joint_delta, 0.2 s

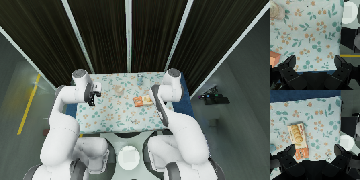R joints 0 -42 -1 -154 0 113 45, 328 -253 302, 1 1 -100, -100 1 -1, 85. L joints 0 -40 -1 -154 -1 113 44, 330 245 297, -1 -1 -100, -100 -1 1, 85. Camera -106 -23 1238, 47 -3 -88, -3 -100 2

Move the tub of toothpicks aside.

R505507494497496509474500 L501518491503494514474500
